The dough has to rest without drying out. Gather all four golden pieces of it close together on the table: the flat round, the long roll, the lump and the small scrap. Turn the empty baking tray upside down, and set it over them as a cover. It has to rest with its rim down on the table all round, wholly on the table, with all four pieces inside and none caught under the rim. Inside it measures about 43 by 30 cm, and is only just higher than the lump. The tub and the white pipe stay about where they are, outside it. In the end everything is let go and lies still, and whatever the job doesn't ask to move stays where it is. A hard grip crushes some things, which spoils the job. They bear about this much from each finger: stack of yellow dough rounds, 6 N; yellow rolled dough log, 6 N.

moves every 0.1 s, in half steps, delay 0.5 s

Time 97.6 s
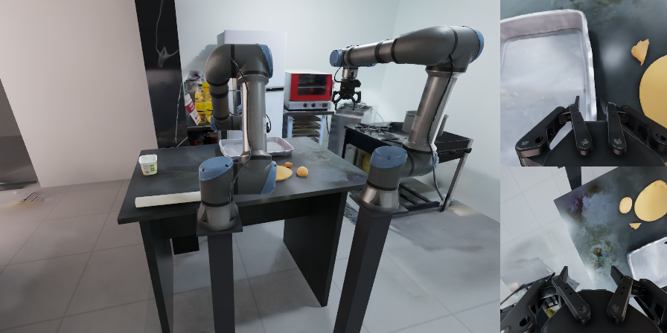C524 R633570597500600500401500513088 L521636602534592520526512404046

hold
L500500500500500500495
L500500500500500500495
hold
hold
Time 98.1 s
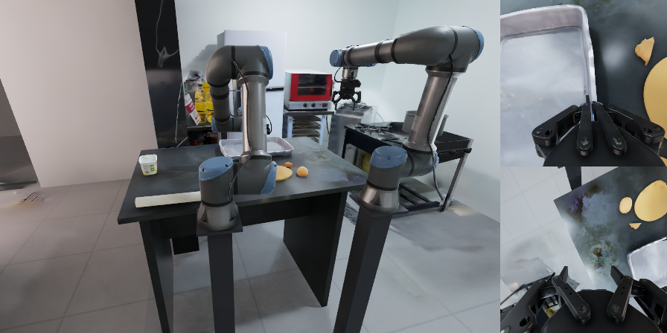C524 R633570597500600500401500513088 L522638603533592521526512404005

L501492498496500500495
L502484495492500499495
L503458493485500495495
L502434495479500493495
L503402488467500490495
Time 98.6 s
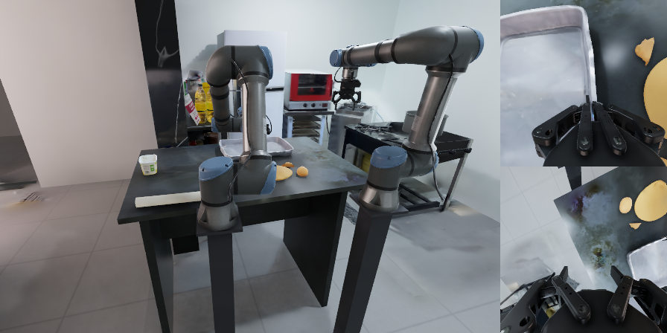C524 R633570597500600500401500513088 L522638603534592521527512404005

L506384481461500489495
L511366465452500485495
L512360457449500486495
L514360443446500485495
L518364434446500485495
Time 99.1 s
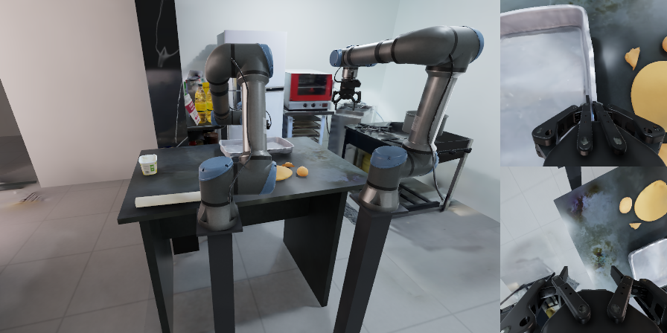C524 R633570597500600500401500513088 L522630601536593510527500404005

L519368427446500483495
L520372426448500484495
L519370427450500485495
L521370428451500487495
L519372427451500487495
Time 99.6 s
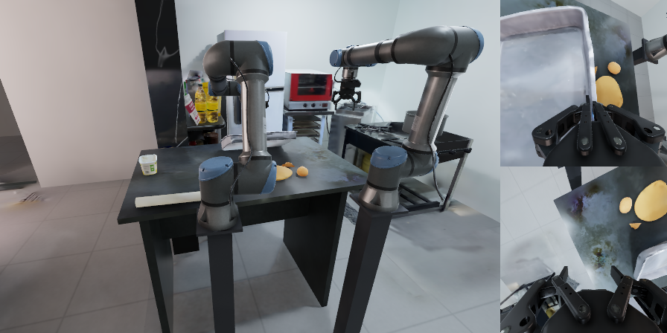C524 R633570597500600500401500513088 L525601591546585474525460412005

L520374424449500486495
L522396420446500485495
L521418422444500484495
L521456428442500483495
L519474436442500483495
